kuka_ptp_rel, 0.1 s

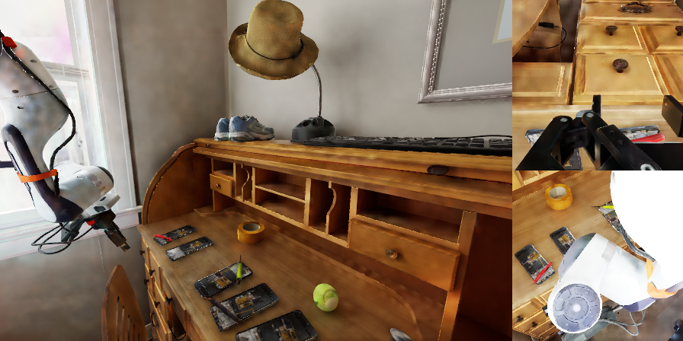R joints 9 22 6 -135 -96 169 119, 494 175 225, 41 -7 -91, 20 98 1, 59. Camera 232 -642 638, 78 60 -19, 61 -79 0

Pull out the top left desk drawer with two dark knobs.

PTP_REL {A1 0.15, A2 3.17, A3 0.28, A4 2.36, A5 -3.24, A6 -1.44, A7 3.17}
GRIP(58.0)
